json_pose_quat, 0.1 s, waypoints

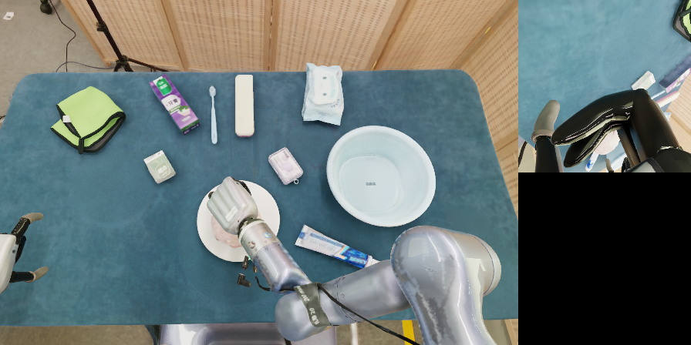R 406 17 104, -1 0 -100, 69 72 0, 94, tips -23 73 135, -31 153 142, -31 82 86, -44 80 72, -56 85 58. L 325 418 141, 44 -44 -78, 87 1 49, 100, tips 26 62 138, 36 149 138, 39 76 92, 48 77 72, 67 76 67. Camera 221 -25 806, 37 0 -93, 1 -100 1
{"right": {"position": [0.406, 0.017, 0.104], "rotation": [0.003, -0.374, -0.928, 0.001], "gripper": 0.094, "thumb": [-0.023, 0.073, 0.135], "index": [-0.031, 0.153, 0.142], "middle": [-0.031, 0.082, 0.086], "ring": [-0.044, 0.080, 0.072], "little": [-0.056, 0.085, 0.058]}, "left": {"position": [0.325, 0.418, 0.141], "rotation": [0.329, 0.703, 0.630, 0.020], "gripper": 0.100, "thumb": [0.026, 0.062, 0.138], "index": [0.036, 0.149, 0.138], "middle": [0.039, 0.076, 0.092], "ring": [0.048, 0.077, 0.072], "little": [0.067, 0.076, 0.067]}}

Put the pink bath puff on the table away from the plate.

{"right": {"position": [0.394, 0.023, 0.079], "rotation": [-0.001, -0.375, -0.927, 0.002], "gripper": 0.100, "index": [-0.031, 0.152, 0.142]}}
